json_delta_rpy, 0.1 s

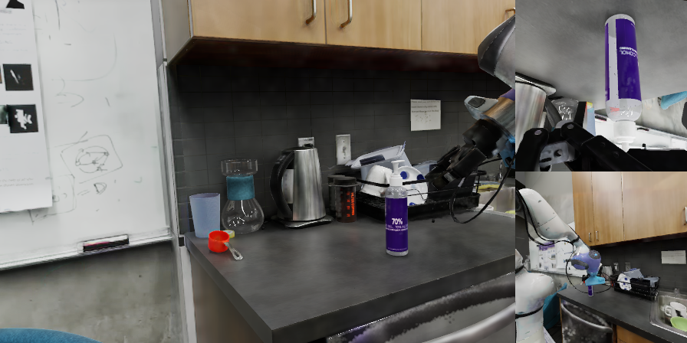R 426 13 160, 47 57 -67, -77 63 0, 88. Camera -117 643 291, 92 -38 -11, -39 -92 -6

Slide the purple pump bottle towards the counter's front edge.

{"done": true}
